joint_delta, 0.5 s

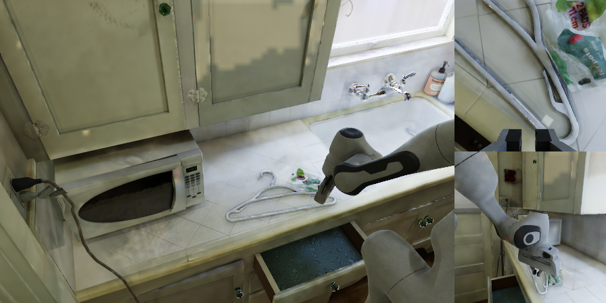R joints 71 -37 -113 -140 -53 143 28, 386 -263 72, 5 7 -100, 29 -96 -5, 11. Camera -38 544 1033, 57 -47 -67, -63 -77 0

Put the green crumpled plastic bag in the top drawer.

R641456492677527360414567
